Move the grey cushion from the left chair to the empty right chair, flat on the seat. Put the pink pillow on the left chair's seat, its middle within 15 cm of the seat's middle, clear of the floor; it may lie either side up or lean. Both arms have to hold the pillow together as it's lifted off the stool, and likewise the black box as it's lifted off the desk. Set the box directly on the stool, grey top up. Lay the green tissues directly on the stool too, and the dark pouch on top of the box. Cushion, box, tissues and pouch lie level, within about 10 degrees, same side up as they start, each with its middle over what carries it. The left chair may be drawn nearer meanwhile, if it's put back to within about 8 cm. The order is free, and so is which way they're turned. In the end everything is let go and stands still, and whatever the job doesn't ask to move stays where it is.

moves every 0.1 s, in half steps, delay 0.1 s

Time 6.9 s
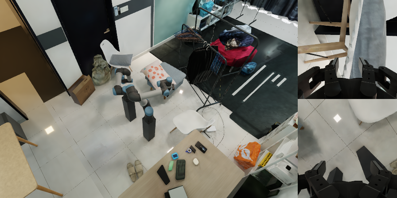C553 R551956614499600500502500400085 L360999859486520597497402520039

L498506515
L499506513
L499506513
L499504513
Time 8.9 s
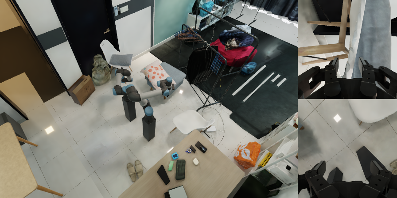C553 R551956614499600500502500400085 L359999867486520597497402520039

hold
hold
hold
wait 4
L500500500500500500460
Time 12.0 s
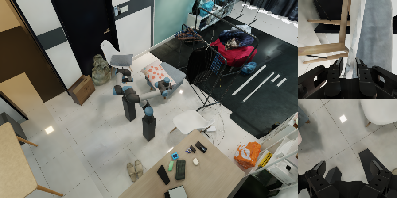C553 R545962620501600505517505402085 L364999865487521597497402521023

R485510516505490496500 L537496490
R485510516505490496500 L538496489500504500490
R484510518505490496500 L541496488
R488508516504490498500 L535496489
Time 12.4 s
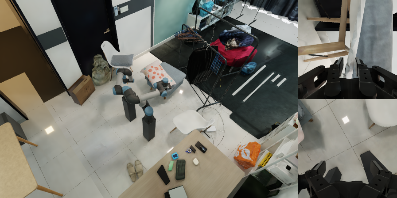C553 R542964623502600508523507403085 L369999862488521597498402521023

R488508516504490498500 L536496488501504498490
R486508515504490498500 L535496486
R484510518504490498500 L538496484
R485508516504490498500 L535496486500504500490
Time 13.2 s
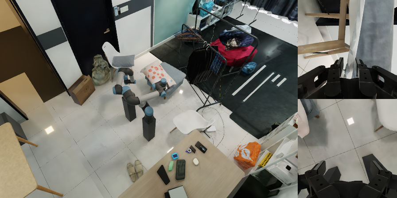C553 R537967627503599512533510406085 L377999857490521597498402521022

R485508516504490498500 L532496483
R485510516504490498500 L533496481501504498490
R484510518505488496500 L534496479
R486508515504490498500 L532496483
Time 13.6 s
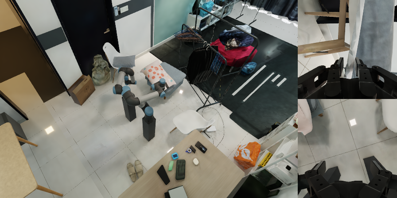C553 R535969630504599514539512409085 L382999854491521597498402521022

R486508515504490498500 L531496482500504500490
R485510516504490498500 L530496479
R484512518507488497500 L532496475
R485508516504490498500 L528496478501504498490
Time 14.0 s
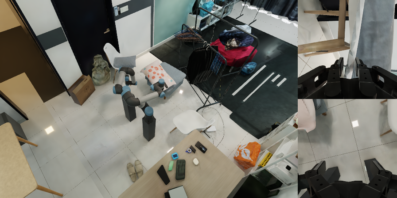C553 R532971633504599517544513411085 L386999850492521597499402521022

R486508515504490498500 L528496478
R485508516504490498500 L527496477
R485510516505490496500 L529496473500504500490
R488508516504492498500 L525496476
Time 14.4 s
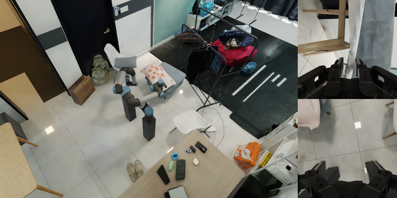C553 R529973635504598519550515415085 L389999846493521598499402521022

R488508516504490498500 L525496476
R486510515504490498500 L525496476
R482512517505488496500 L526496474500504500490
R486510515504490498500 L522496476
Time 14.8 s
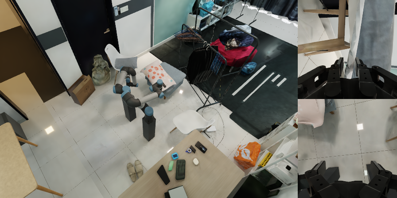C553 R527975638504597522555516418085 L393999841494521598499402521022

R487508518504490498500 L523496475
R486508515504490498500 L522496473501504498490
R482510517504490498500 L524496470
R486510515504490498500 L519496474
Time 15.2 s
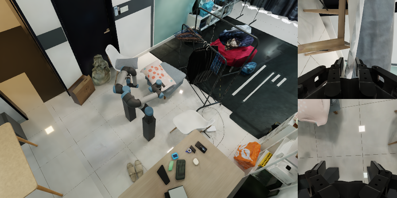C553 R524977640504597524560517422085 L395999836496521598500402521022

R485510516504490498500 L520496472
R485510516504490498500 L518494471500504500490
R484512518506490499500 L518496469
R486510515504490498500 L515496472
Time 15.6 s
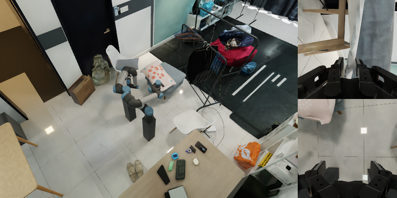C553 R522979643504596526564518426085 L397999831497521598500402521022

R486510515504490498500 L515494472
R485510516504490498500 L515494469501504498490
R484512518504490498500 L516494467
R486510515504490498500 L513496473
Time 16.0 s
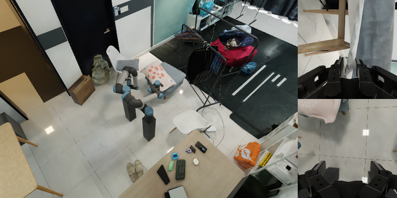C553 R519981645503596529569519430085 L399999826498521598500402521022

R486510515504490498500 L513496473
R485510516504490498500 L509496470501502498490
R484512518504490498500 L510496466
R485510516504490498500 L508496469501504498490
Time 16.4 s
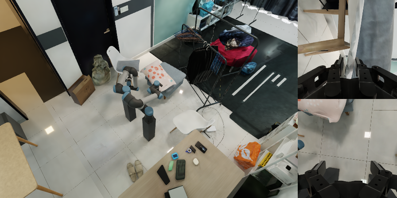C553 R517983648503595531573519434085 L400999821499521598500402521022

R486510515504490498500 L508496469
R483510515504490498500 L508496469
R483512515504488498500 L507496467
R486510515504490498500 L506496468501502498490
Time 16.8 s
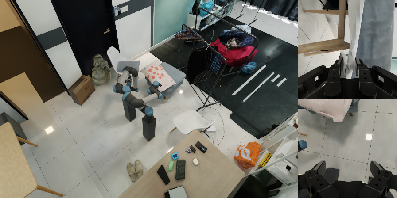C553 R514985651502594533577520439085 L401999816500521598501402521022

R486510515504490498500 L503496469
R485510516504490498500 L501496468501504498490
R482512517504488498500 L501496465
R485510516503490499500 L501496468
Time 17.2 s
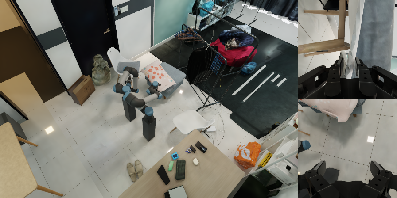C553 R511987653501594535581520444085 L402999810502521598501402521022

R483510515503490499500 L500496469
R485510516506490499500 L499496468500502500490
R482510517507490497500 L498496466
R486510515504492498500 L499496468
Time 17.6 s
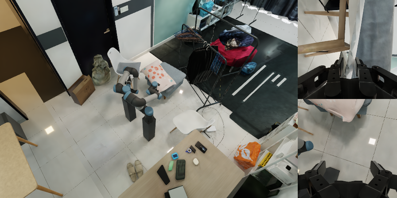C553 R509988656500593538584521450085 L401999805503521598501402521022

R483510515504490498500 L498496470501502498490
R485510516504490498500 L494496468
R484510518504488498500 L494496465501504498490
R486510515503490499500 L493496470
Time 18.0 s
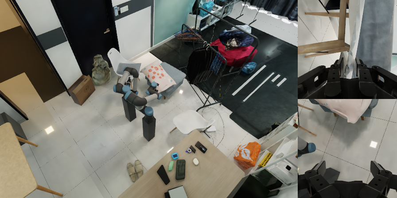C553 R506990658499592540587521455085 L401999799504522598501402522022

R486510515504490498500 L492496471
R485510516504490498500 L490496470
R482510517504490498500 L488496466503502499490
R484510514504490498500 L489496469
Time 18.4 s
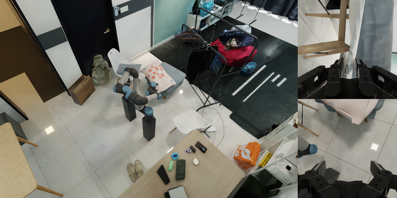C553 R503992661497591541590520461085 L400999794505521598501402521022

R486508515504490498500 L489496469
R485510516504490498500 L486496470
R482510517504490498500 L484496466
R485508516504490498500 L485496471
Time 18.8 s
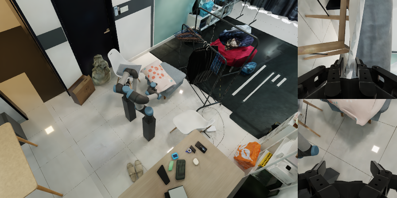C553 R501994663496590543592520466085 L398999789506521598502402521022

R485508516504490498500 L483496470
R485510516504490498500 L482496472
R482512517506490499500 L480496468
R485510516504490498500 L482496472
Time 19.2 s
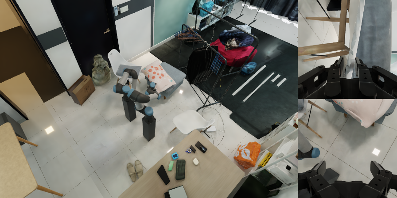C553 R498997666494589545594519473085 L395999784506521598502402521022

R483510515504490498500 L480496471
R483508515504490498500 L480496471
R483510515506488499500 L477496469
R486508515504490498500 L479496473
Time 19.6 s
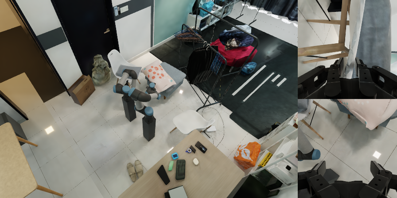C553 R495998669492588547596519479085 L393999779507521598502402521023

R486510515504490498500 L478496474
R485510516504490498500 L477496473
R484512518504488498500 L473496471
R483510515504490498500 L476496475
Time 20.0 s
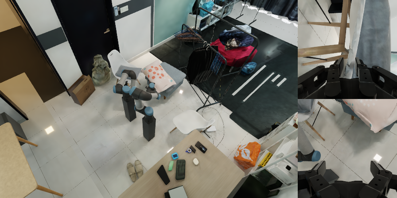C553 R493999671491587548597519485085 L390999775507521598502402521023

R483508515504490498500 L476496475
R485508516504490498500 L476496475
R484510518504490498500 L472496473
R485508516504492498500 L475496477
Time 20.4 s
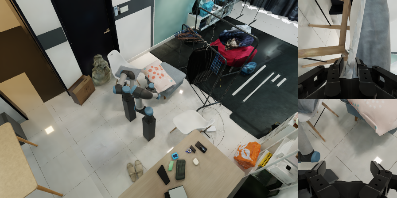C553 R490999673489587549598518491085 L386999771507521598502402521023

R485508516506490499500 L473496478
R484508518507490497500 L472496477
R483510520507488497500 L468496475
R485508516504490498500 L472496477
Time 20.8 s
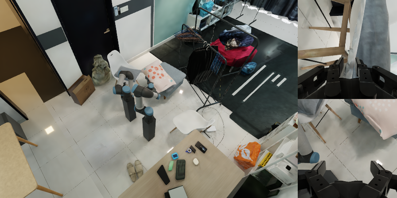C553 R487999676487585551599517497085 L382999768507521598502402521023

R486510515504490498500 L472496480
R485508516504490498500 L472496480
R482510517504490498500 L467496477
R485508516504490498500 L472496480
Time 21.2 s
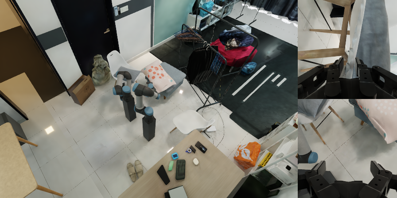C553 R485999678486585551599515503085 L378999764507521598502402521023

R485508516504490498500 L470496481
R484508518504490498500 L470496483
R483510520504490498500 L464496482
R485508516506490499500 L469496485
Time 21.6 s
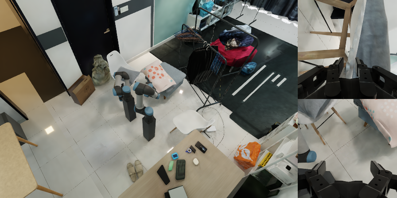C553 R482999681484584552599514509085 L373999761507521598501402521023

R487508518506490499500 L468496487
R485508516506490499500 L468496487
R483510520505490496500 L464496489
R485508516504490498500 L469496490
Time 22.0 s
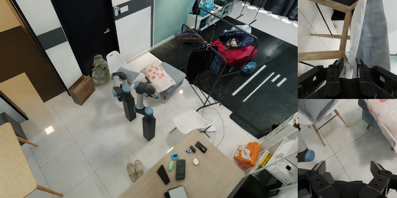C553 R480999683481583553598513515085 L368999758507521598501402521024

R485508516504490498500 L468496491
R485508516504490498500 L466496490
R483510520505488496500 L460496491
R487508518504490498500 L467496493
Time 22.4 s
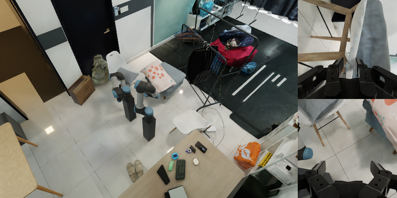C553 R476999686479582554597511522085 L363999756507521598501402521024

R487508518504490498500 L465496495
R485508516506490499500 L465496495
R483510520507488497500 L459496493
R485510516506490499500 L465496495
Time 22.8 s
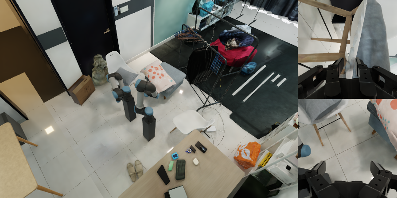C553 R474999688477581554596509527085 L358999755507521598501402521024

R484508518504492498500 L464496496
R484508518504490498500 L464496496
R483510520504490498500 L460496496
R485508516504490498500 L464496496
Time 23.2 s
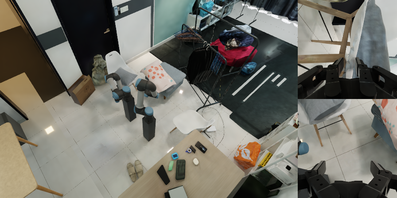C553 R472999691475580554594508532085 L353999754507521598501402521024

R485508516504490498500 L463496498
R485508516504490498500 L464496501
R484510518506490499500 L462496500
R485508516506492499500 L467496500
